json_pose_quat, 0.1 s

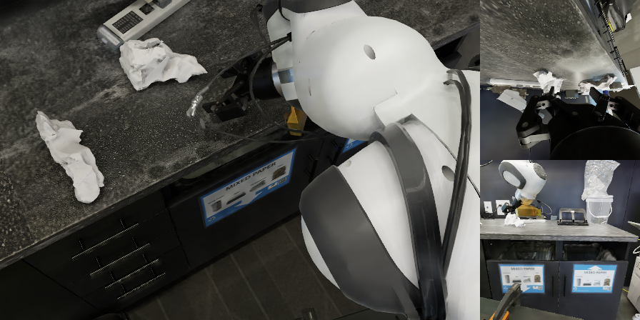R 650 215 97, 39 70 -59, -85 53 6, 88. Camera 104 291 865, 45 -11 -89, -23 -97 0
{"arm": {"position": [0.650, 0.215, 0.097], "rotation": [0.381, -0.422, 0.786, 0.244], "gripper": 0.088}}

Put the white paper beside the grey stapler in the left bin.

{"arm": {"position": [0.695, 0.238, 0.090], "rotation": [0.349, -0.451, 0.787, 0.235]}}
